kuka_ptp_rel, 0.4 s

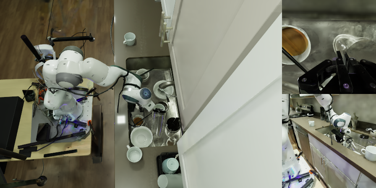R joints -11 17 4 -128 15 139 -17, 521 -26 -86, -7 20 -98, 2 98 20, 8. Camera 477 -586 1220, 4 45 -89, 100 -8 0

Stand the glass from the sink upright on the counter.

PTP_REL {A1 0.17, A2 -4.46, A3 -0.23, A4 0.05, A5 -0.46, A6 -4.19, A7 1.26}
GRIP(0.1)
